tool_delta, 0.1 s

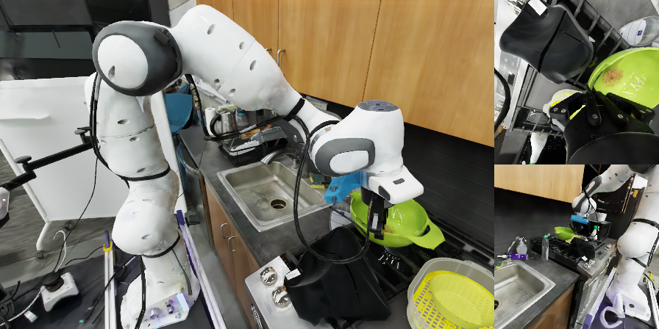R 317 461 450, 22 98 1, 55 -13 82, 4. Camera 834, -2 48 88, 100 5 0

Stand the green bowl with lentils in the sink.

R534506441502499501496
